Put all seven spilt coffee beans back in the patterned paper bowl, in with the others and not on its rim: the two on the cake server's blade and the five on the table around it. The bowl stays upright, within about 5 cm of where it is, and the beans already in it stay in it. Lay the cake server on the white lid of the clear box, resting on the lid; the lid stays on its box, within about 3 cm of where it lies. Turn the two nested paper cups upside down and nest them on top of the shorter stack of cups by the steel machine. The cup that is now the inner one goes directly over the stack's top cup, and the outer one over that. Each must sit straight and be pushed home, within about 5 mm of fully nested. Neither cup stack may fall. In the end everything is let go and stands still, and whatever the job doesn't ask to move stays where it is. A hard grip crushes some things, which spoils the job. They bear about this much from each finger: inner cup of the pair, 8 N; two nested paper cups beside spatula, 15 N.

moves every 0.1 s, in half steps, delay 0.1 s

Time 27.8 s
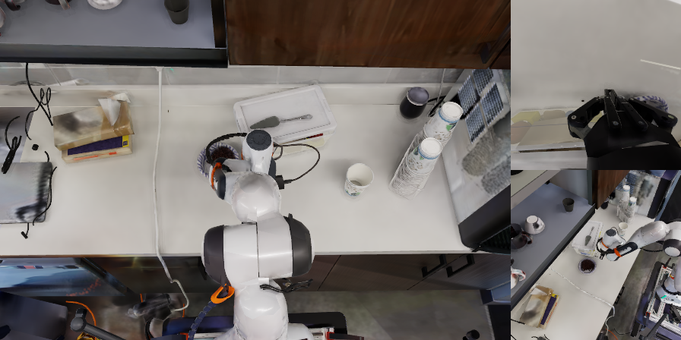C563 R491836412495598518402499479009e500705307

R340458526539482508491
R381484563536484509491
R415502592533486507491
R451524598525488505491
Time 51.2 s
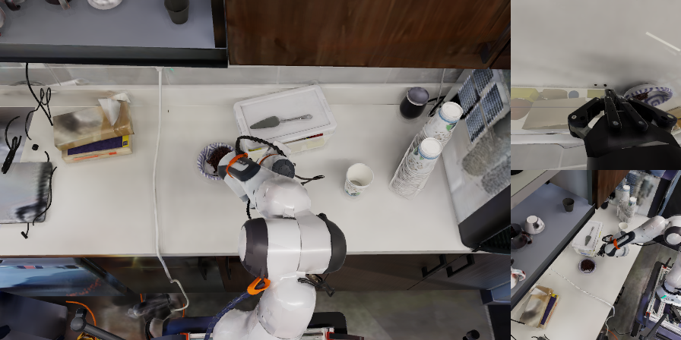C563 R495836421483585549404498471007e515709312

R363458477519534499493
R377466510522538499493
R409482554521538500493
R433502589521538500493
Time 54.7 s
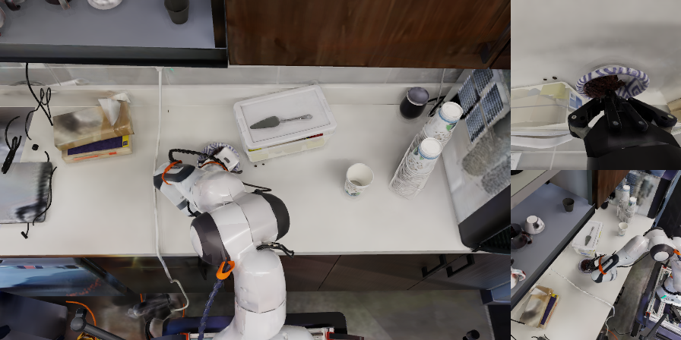C563 R467839431500577564400500500007e492720325

R509472484502498501513
R520450470
R536444445503490502500e537434431
R551446423503484502500e560424419
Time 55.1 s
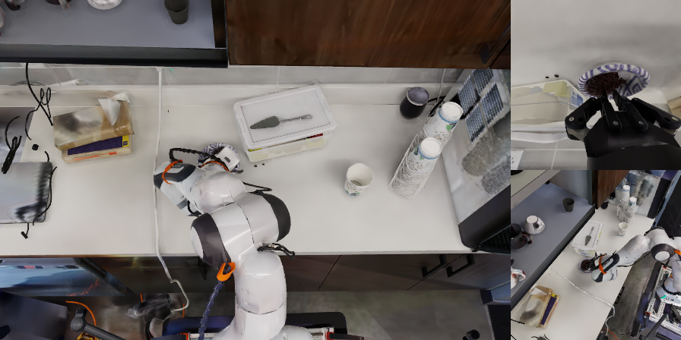C563 R468835430500576565400501499021e495718323

R567464414502480504500
R581484410498480503500
R597500427498482503500
R604510447498482503500
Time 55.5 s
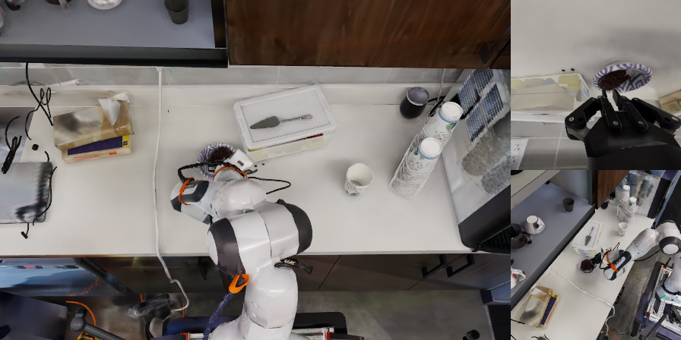C563 R480831424494574567401502489021e507712316

R610518464500482504500
R614522478501482505500
R604530488500484507500
R591538499500484509500
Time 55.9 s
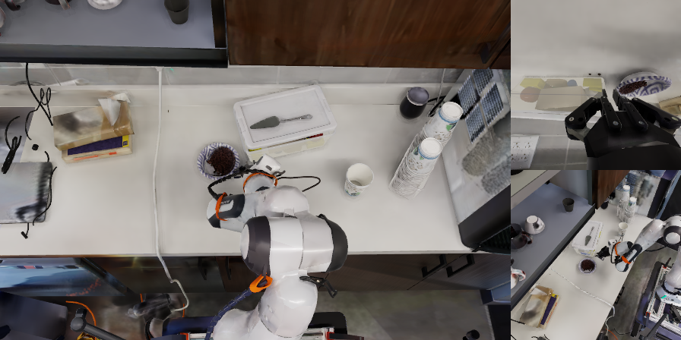C563 R501832422489572568402504480021e523712313

R551548515499488511500
R518556533499490511500
R487556543499492511500
R469554547498492508500
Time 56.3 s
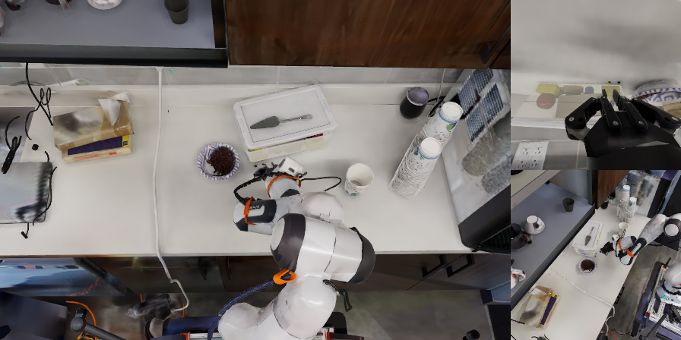C563 R511838424486572568403503477021e535717314

R468546537499492506500
R470540529497494505500
R477528517498496503500e499524527
R483520509
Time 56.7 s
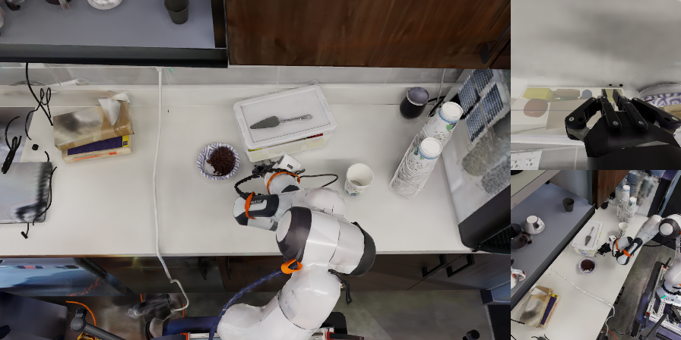C563 R509842429484572568403501476021e537722318

R485514503
R484510500
R482508499
R483508497
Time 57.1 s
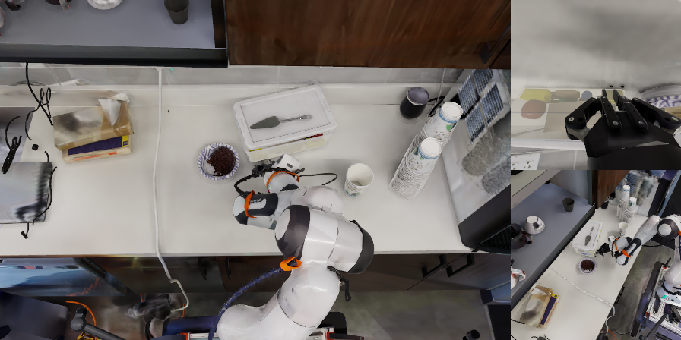C563 R509843429484572568403502475021e537723320

R485508498
R489506499
R496504500
hold
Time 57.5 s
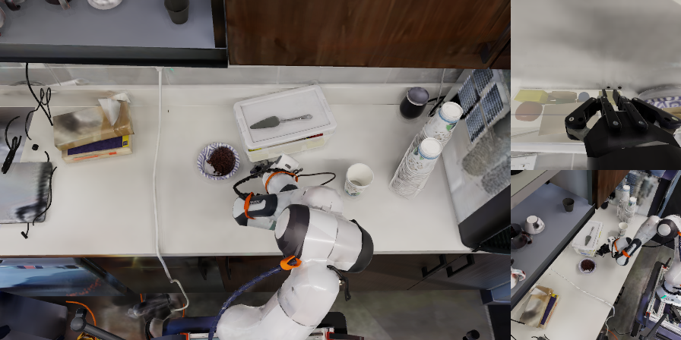C563 R507844429482572567403501474021e537724320

hold
hold
hold
hold
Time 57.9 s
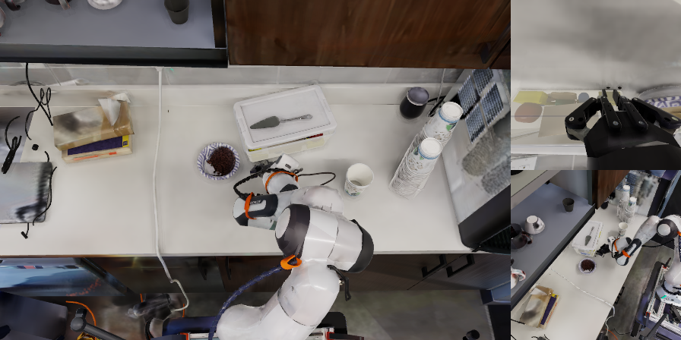C563 R507844429482572567403500474021e537724320

hold
R498504503
R495510509
R496514511
R495516513
R498516512
R499514511
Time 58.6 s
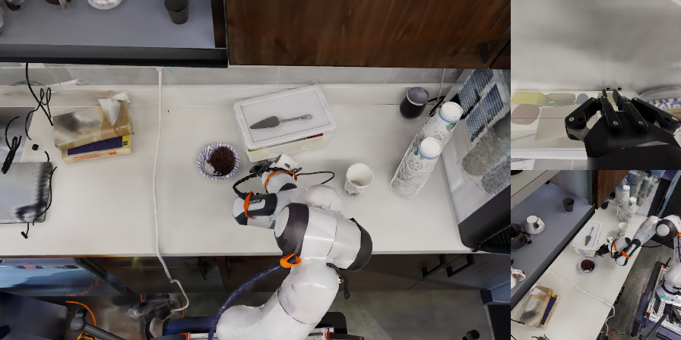C563 R506846430482572567403500474021e537725321

R500510509
R501508505
R502504504
R502504504
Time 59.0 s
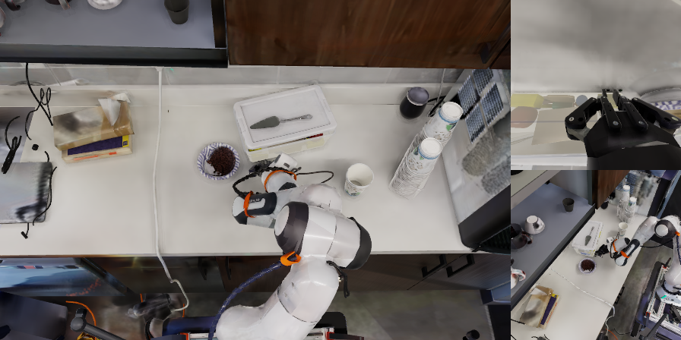C563 R506847431482572567403499474021e537726322

R502502504
R502502501
R502502501
hold
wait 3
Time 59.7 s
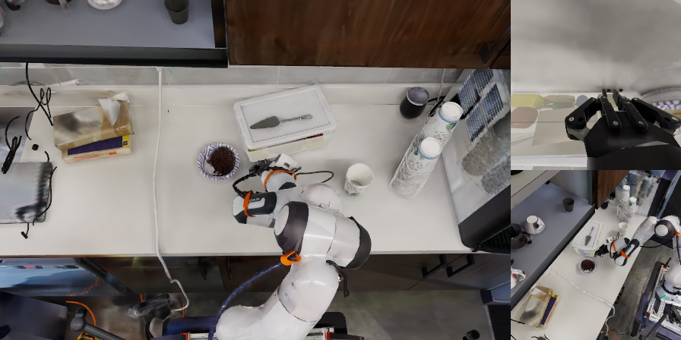C563 R506847432482572567403499475021e537727323

hold
hold
R501502498500500500479
R501502498500500500479
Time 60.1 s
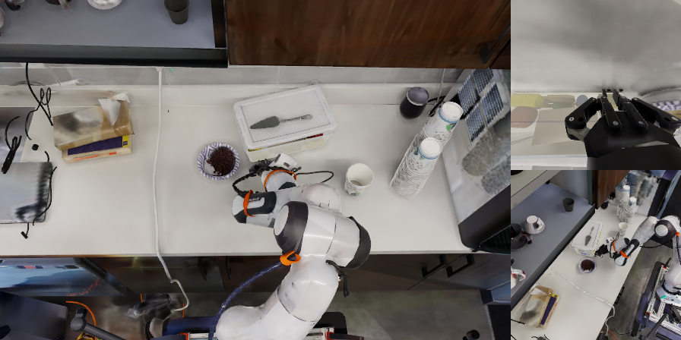C563 R506847432482572567403500474018e536727323

R501502498500500500482
R498502499500498500492
R498502499500500500493
R498502499500500500493
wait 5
R505482480
R509462459
R489436434497498501493
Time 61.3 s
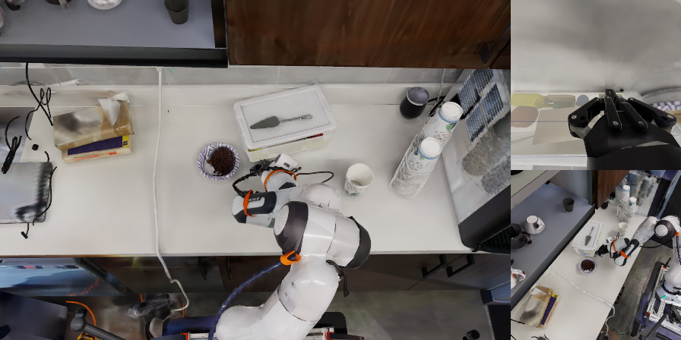C563 R506847431482572567403500475007e536726322

R468410410
R422404407497494498493
R385408407496494495493
R359422412494496494493
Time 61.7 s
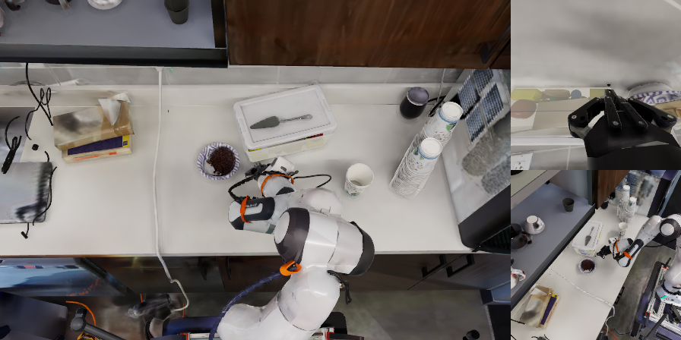C563 R497838422479572566404498471007e532719316

R349428421492498493493
R361444465494498494493
R379456507494498494493
R415482548493498496493
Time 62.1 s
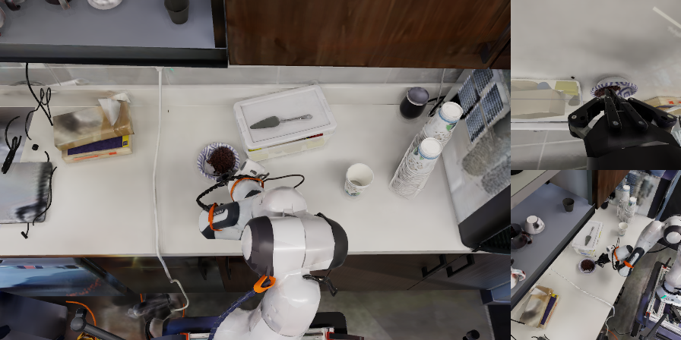C563 R473833415477574563405499467007e517711314

R443500580493496496493
R469516586495496497493
R481532581
R488538562
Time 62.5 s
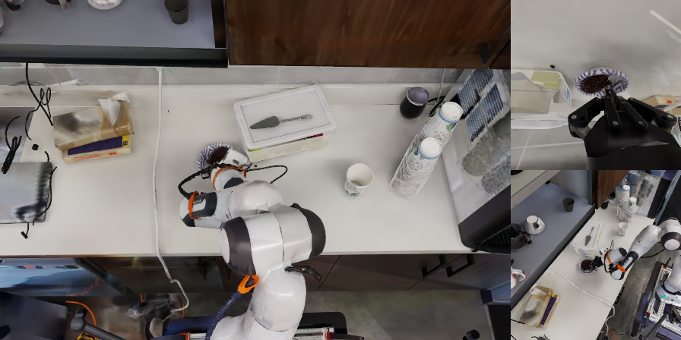C563 R465834424478576561406500466007e509713318

R490534545
R493518533
R496500523
R498488520
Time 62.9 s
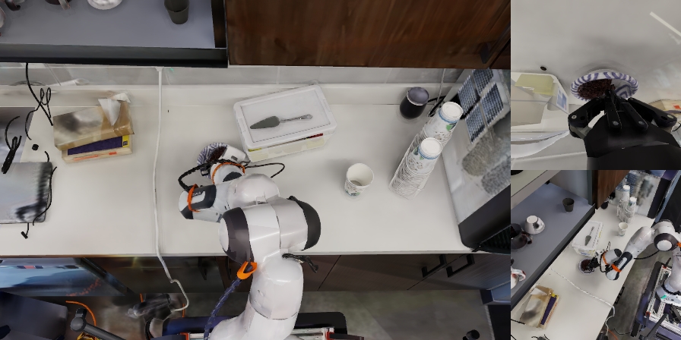C563 R464840428478577560406499465007e508717323

R500484516
R502482513
R500484512
R502486508
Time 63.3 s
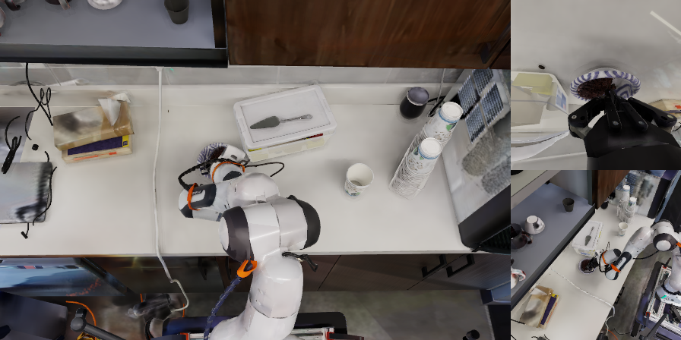C563 R463840429477577560406499466007e508718324

R501490505
R500494500
R499496497
R500496496
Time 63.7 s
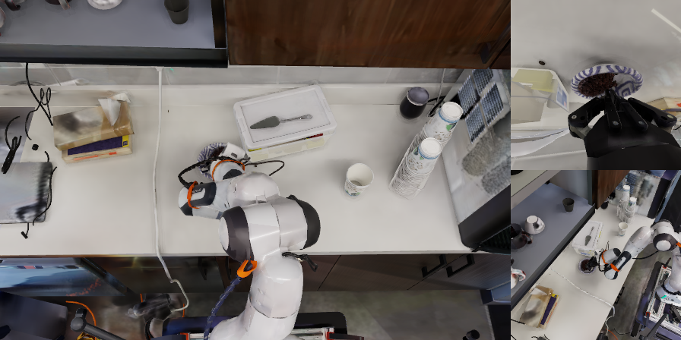C563 R463839430477576561406499466007e508718324

R500496496
R502496497
R502496497
R502498497
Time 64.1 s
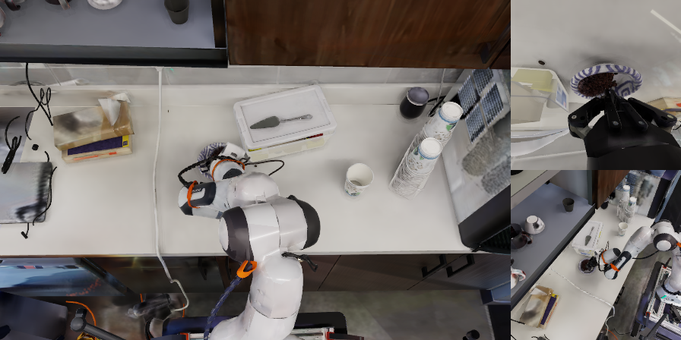C563 R463838430477577560406499466007e507718324

R502500497
R503502495
R503502495
R503502495
R502500497
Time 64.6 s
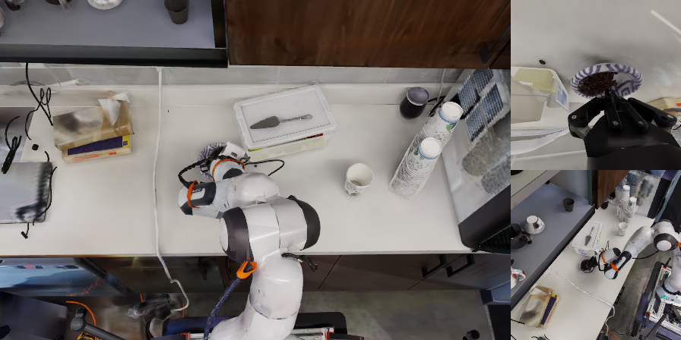C563 R463838430477577560406499466007e507717323

hold
hold
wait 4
R500498500500502500514
R500496500500502500514
